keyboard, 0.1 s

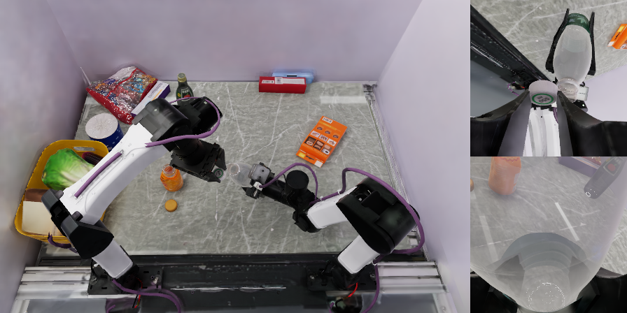R 36 846 463, -87 10 48, 41 -41 82, 46. L -33 682 380, 21 96 16, 42 -24 87, 31. Camera 961, 1 85 53, 100 -2 0

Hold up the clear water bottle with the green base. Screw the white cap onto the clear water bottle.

R> a1 r1 x45 L> d2 f1 w2 x31
